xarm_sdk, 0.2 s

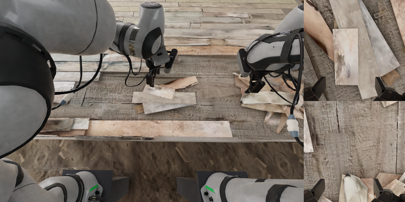R 451 -444 152, -1 -8 -100, 100 -9 0, 90. L 499 -11 116, -9 -6 -99, -94 34 7, 90. Camera 72 4 706, 46 0 -89, 1 -100 0
right.set_servo_cartesian([450.6, -444.5, 152.3, 180.0, 4.4, 84.8])
right.set_gripper_position(850)
left.set_servo_cartesian([498.5, -11.2, 116.1, 176.1, -5.1, -109.6])
left.set_gripper_position(850)

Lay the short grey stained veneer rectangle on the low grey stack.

right.set_servo_cartesian([450.5, -444.5, 152.2, 180.0, 4.4, 84.8])
right.set_gripper_position(847)
left.set_servo_cartesian([509.9, -39.2, 57.4, 174.1, -4.1, -108.4])
left.set_gripper_position(847)
